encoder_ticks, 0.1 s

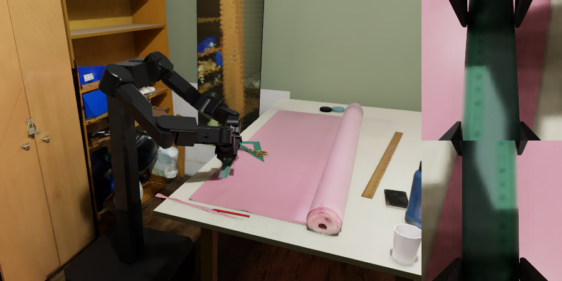R joints -62 21 73 -58 -46 63 42, 484 -47 77, -8 47 -88, 98 18 0, 40. L joints 43 -27 -53 74 45 -45 -44, 466 48 70, 13 -66 -74, -98 -18 0, 40. Camera 996 -1663 796, -33 88 -34, 94 35 0
1348,2286,2877,1386,1521,2769,2522,40,2534,1746,1448,2890,2558,1532,1548,40

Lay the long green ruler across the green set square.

1348,2286,2877,1386,1521,2769,2522,39,2533,1746,1448,2890,2558,1533,1548,0
